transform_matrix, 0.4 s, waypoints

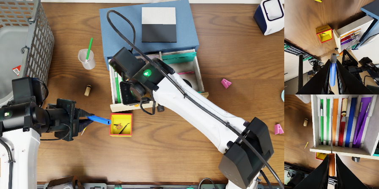R 291 61 155, 17 17 -97, 22 -97 -13, 14. L 210 186 204, 26 -61 -75, 92 -9 39, 14. Camera 33 39 898, 33 0 -94, 0 -100 0
right matrix: 0.960 0.224 0.170 0.291 0.195 -0.966 0.172 0.061 0.203 -0.132 -0.970 0.155; gripper: 0.014
left matrix: 0.300 0.919 0.257 0.210 0.790 -0.088 -0.607 0.186 -0.536 0.385 -0.752 0.204; gripper: 0.014

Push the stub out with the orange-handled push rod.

right matrix: 0.922 0.141 0.362 0.328 0.134 -0.990 0.044 0.070 0.364 0.008 -0.931 0.143; gripper: 0.000
left matrix: 0.320 0.907 0.272 0.209 0.784 -0.092 -0.614 0.184 -0.532 0.410 -0.741 0.210; gripper: 0.000
